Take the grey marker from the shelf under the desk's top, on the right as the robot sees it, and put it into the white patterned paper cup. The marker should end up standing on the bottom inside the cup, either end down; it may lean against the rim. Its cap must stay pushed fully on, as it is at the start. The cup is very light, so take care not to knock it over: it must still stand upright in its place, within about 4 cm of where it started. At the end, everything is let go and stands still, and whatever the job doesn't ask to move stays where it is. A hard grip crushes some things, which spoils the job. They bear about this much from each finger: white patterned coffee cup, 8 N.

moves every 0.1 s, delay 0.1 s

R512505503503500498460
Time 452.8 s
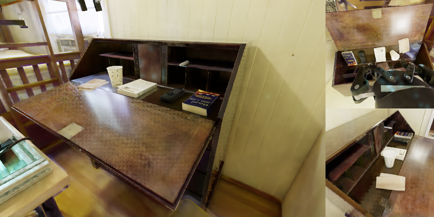C527 R436488418509598520420494560088e341422323

R525509505505500496460
R538515508508499494460
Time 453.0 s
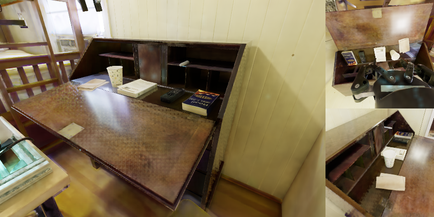C527 R437488418510597521421495561080e341421324

R544520508509499493469
R546522509509498492479
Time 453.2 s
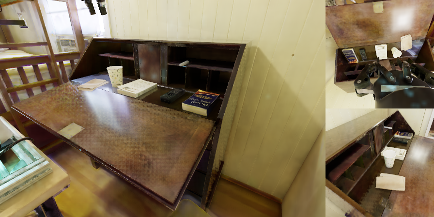C527 R442490419513596525421495561060e342421325

R545523511510498492489
R543522514510498493500
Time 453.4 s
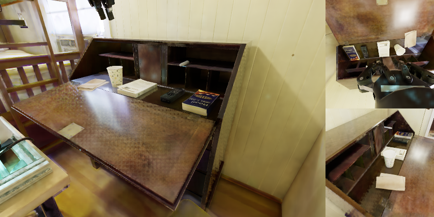C527 R450493420517594529421496561044e345420326

R542522515510497493500
R542522516510497493500
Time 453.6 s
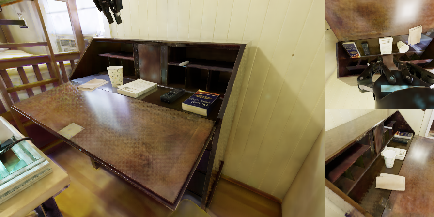C527 R456496421521592533420496560044e348419328

R543522517509498493500
R544522517509498493500
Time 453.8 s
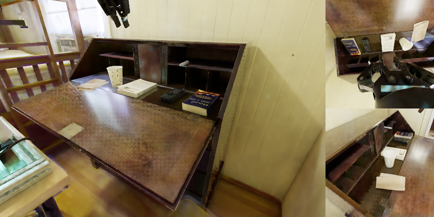C527 R463498423524589538420496560044e352418331

R544522517509498493500
R545522517508498492500
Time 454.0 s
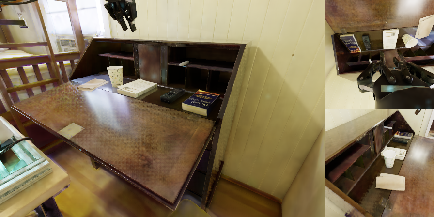C527 R469502425526587542420496559044e357417334

R547521517508498492500
R548520518507498492500
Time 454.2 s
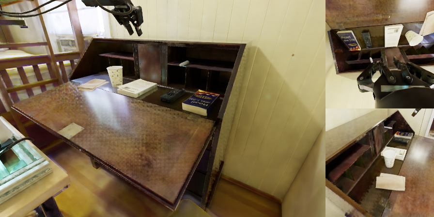C527 R474505427529584546419495559044e362417337

R550519519507498492500
R551518519506499491500
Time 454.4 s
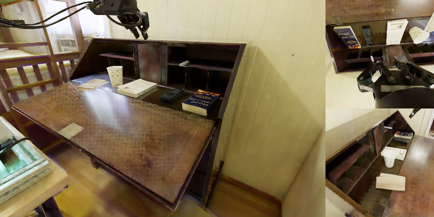C527 R480509429531581551419494558044e367417341

R552518519506499490500
R553518519505499490500
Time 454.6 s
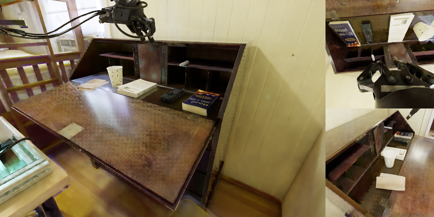C527 R486512432532577555419493558044e371417347

R554517520504499489500
R554518521503498489500
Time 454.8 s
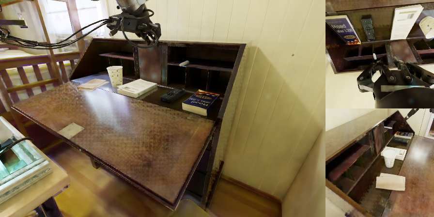C527 R492515433536573558419493558044e374418357

R554518523503497490500
R551519522503497491500
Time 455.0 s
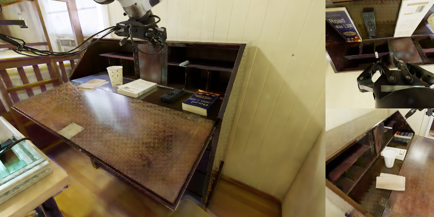C527 R498518436539570560419495558044e376420368

R542516516502498493500
R536514514502498494500
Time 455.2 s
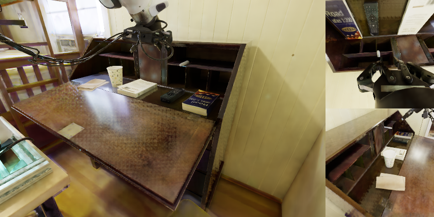C527 R504521438541568561419496558044e378423377

R530511514503498494500
R527508513504498495500
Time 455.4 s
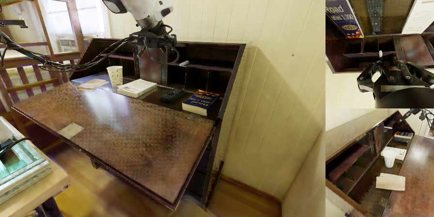C527 R508523440542566562419498558044e381427383

R524506511503498495500
R521505510503498496500
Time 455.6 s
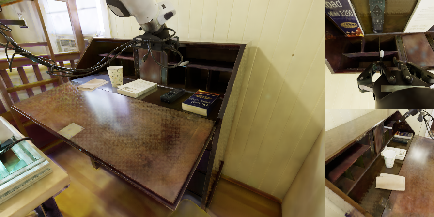C527 R512525441543565563419498558044e383429387

R517503509503497496500
R515503509503497497500
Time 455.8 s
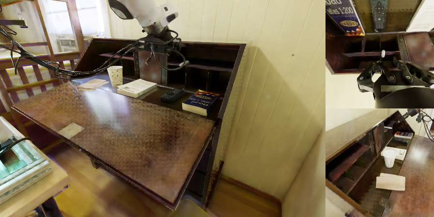C527 R514526442544564563419499558044e384431389

R514502508502498497500
R514502508502498497500
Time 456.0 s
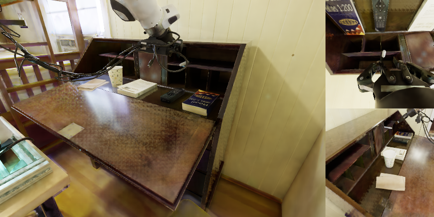C527 R515527443544563564418499558044e385432390

R513501508502498497500
R510501507502498497500
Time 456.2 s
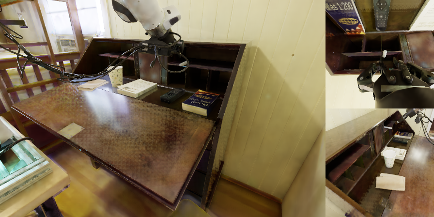C527 R517528443545562564418499558044e386433391

R508500505502498498500
R505498504502498498500
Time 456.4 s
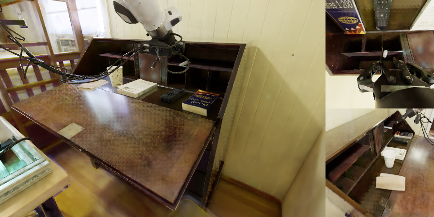C527 R518528444545562564418500558044e387434392

R504497504502498498500
R504496504502498498500
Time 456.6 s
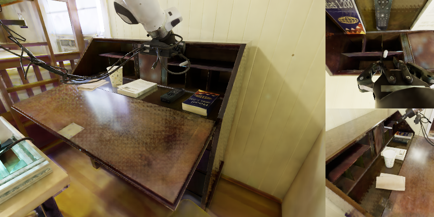C527 R518528444545562564419500558044e387434392

R504497504502498498500
R503497503
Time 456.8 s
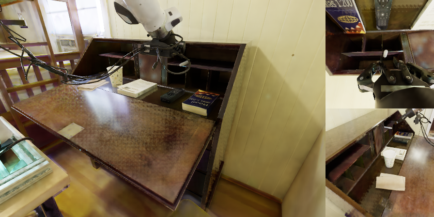C527 R518528444545561565418500558044e387434392

R502499501
hold
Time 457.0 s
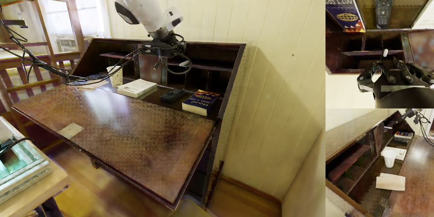C527 R519528444545560566418500557044e388434392

hold
hold
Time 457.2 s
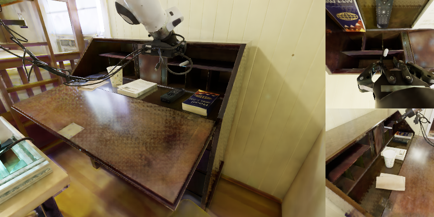C527 R519528444545560566418500557044e388434392

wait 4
R505509509502499499500
R510517518504499497500
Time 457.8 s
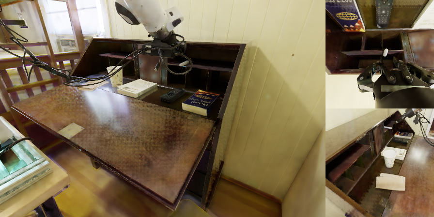C527 R519528445545560566417500556044e388435392

R510517517504499498500
R513521517503499497500
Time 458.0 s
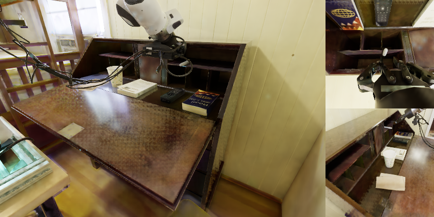C527 R520529447546557568417499556044e389436393

R514519517503499497500
R514517517504498497500
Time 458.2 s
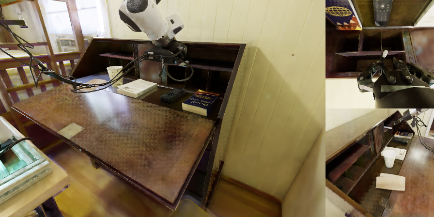C527 R521532450546555569417499556044e391439395

R513515515503498497500
R511513512503499498500
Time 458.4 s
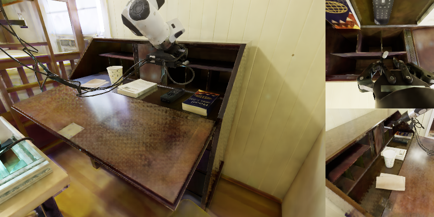C527 R523535452546553571416499555044e393441397

R510510510502499498500
R506506507
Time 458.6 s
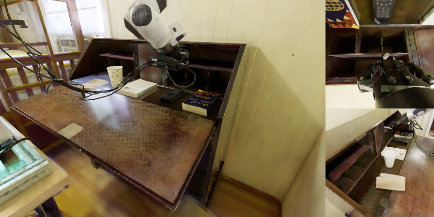C527 R524537454546551572416499555044e395443398

R505505507
R505505507
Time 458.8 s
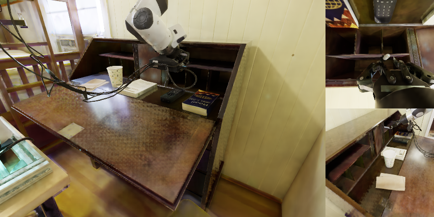C527 R525538455547551573416499554044e395445399

R505505507
R506507507
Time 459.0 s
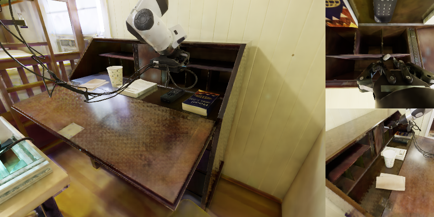C527 R525538456547550573416500554044e396446400

R505506506
R504505504
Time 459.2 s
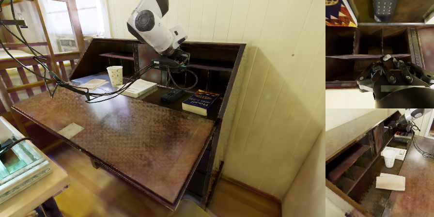C527 R526539457547550573416500554044e396447400

R503503502
R502502501
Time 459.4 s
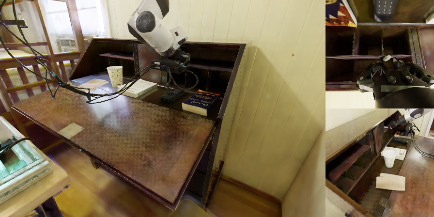C527 R526539457546550573416500554044e397447401

hold
hold
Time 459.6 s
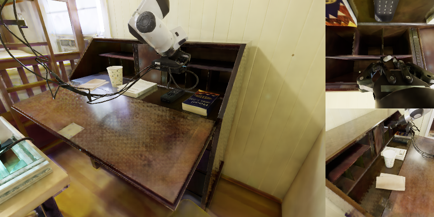C527 R527539458547550573416500554044e397448401

hold
hold
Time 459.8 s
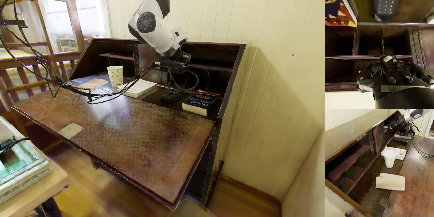C527 R527540458547550573416500554044e397448401

R499500500500501500460
R499500500500501500460
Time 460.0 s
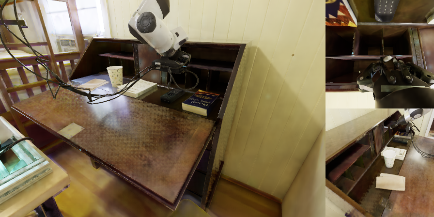C527 R527540458547550573416500554042e397448401

R499500500500501500460
R499500499500500500470
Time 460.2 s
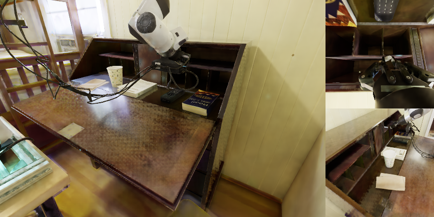C527 R527540458547550573416500554025e397448401

R500500499500500500479
R500500499500500500481
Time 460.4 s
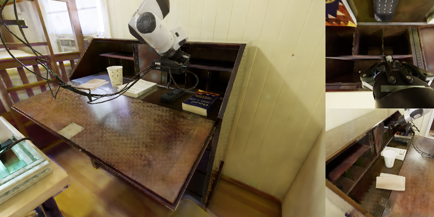C527 R527540458547550573416500554019e397448401

R500500499500500500481
R500500499500500500481
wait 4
R496496495499500501490
R493491491498500501490
R485482484493500505490
R477474477487500508490
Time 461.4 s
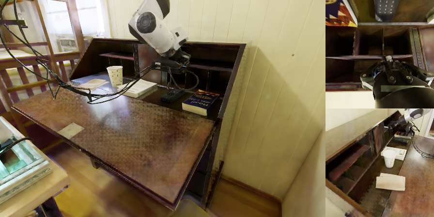C527 R527539457546551573416500554019e397447400

R465468473485501510490
R455465474484501511490
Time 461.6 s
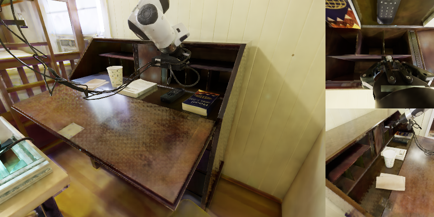C527 R526537454544557569415501553019e395445399

R448468474485501511490
R443473477485501511490
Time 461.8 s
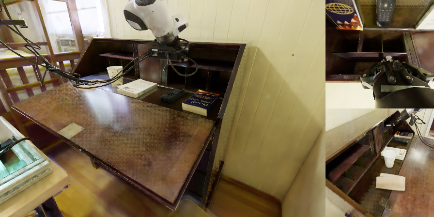C527 R522532451541565564415501553019e391440397

R441476479485502512490
R442479482486502511490
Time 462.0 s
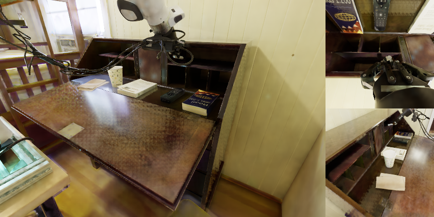C527 R516528448538572558415502553019e386435394

R441481486486502511490
R440482490487502510490
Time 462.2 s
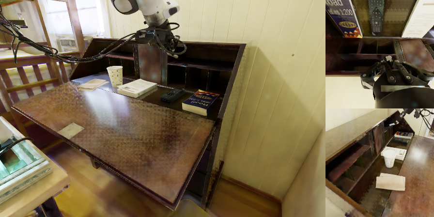C527 R509526447534579552415502553019e382431390

R440483492487502510490
R453487494492502508490
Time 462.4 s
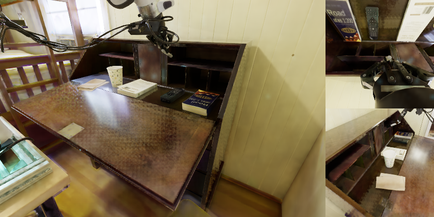C527 R502523446530584545415502553019e377427387

R453489497493501508490
R452490498492501508490
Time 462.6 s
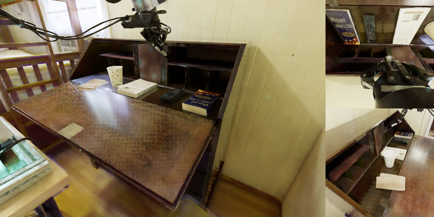C527 R495521446528588539416502554019e374424383

R446489500490501510490
R452491504493501509490
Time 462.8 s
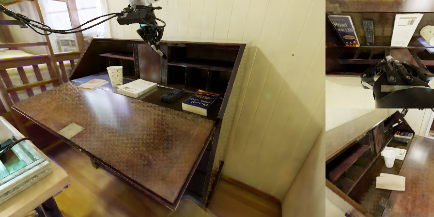C527 R490519445526591534416504554019e372422379

R451493507494501510490
R450495507494501511490
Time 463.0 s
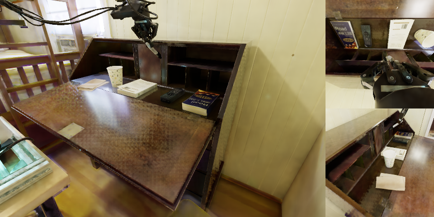C527 R484518447524593528416505554019e371420374

R446494508492501512490
R456495508496500510490
